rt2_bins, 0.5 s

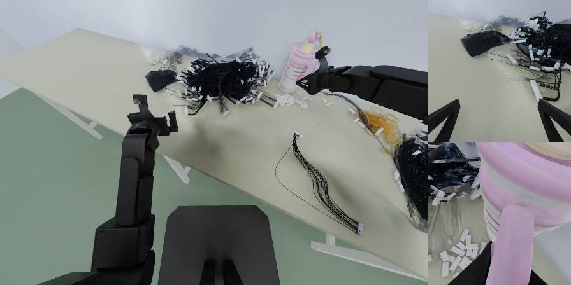R 717 -337 78, 74 33 -58, 49 -86 14, 16. L 559 218 61, 94 -1 -33, -1 -100 3, 99. Base. Camera 218 24 437, 50 0 -86, -1 -100 0

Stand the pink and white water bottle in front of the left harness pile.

0 120 128 135 122 142 128 255 128 128 128 128 128 128 3 128 128 128
